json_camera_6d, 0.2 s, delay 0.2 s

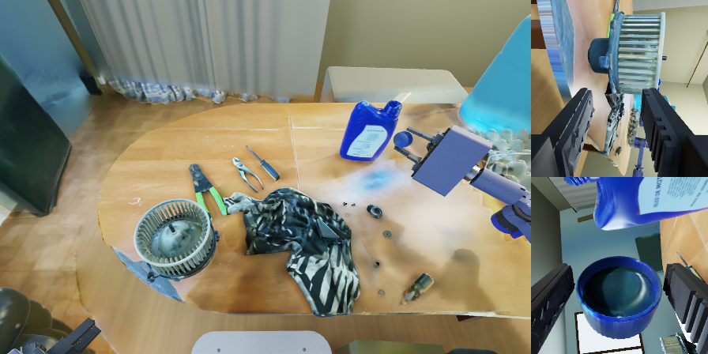R 355 -93 640, -75 -54 38, -20 73 65, 50. L -302 262 430, 47 -52 71, 12 -76 -63, 26. Base. Head 0 52. Camera 612, 1 -63 -78
{"right": {"position": [0.355, -0.093, 0.640], "rotation": [0.635, -0.406, 0.657, -0.201, 0.735, 0.648], "gripper": 0.050}, "left": {"position": [-0.302, 0.262, 0.430], "rotation": [-0.875, -0.385, 0.296, 0.121, -0.764, -0.634], "gripper": 0.026}, "base": [0.000, 0.000, 0.000], "head": [0.001, 0.905]}

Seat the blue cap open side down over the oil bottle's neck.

{"right": {"position": [0.370, -0.140, 0.641], "rotation": [0.280, 0.097, 0.955, -0.618, 0.780, 0.102], "gripper": 0.043}, "left": {"position": [-0.302, 0.263, 0.430], "rotation": [-0.875, -0.385, 0.294, 0.123, -0.764, -0.634], "gripper": 0.024}, "base": [0.000, 0.000, 0.000], "head": [0.000, 0.904]}
